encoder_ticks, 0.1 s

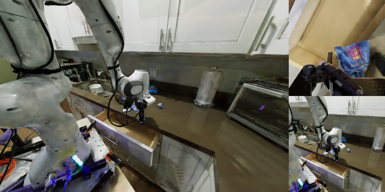R joints -28 7 18 -157 -8 163 40, 388 -56 8, 0 0 -100, 67 74 0, 73. Camera 50 -421 448, 63 63 -45, 71 -70 1
1728,2128,2256,264,1959,3906,2509,73

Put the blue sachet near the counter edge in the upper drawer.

1728,2126,2257,264,1961,3905,2507,31
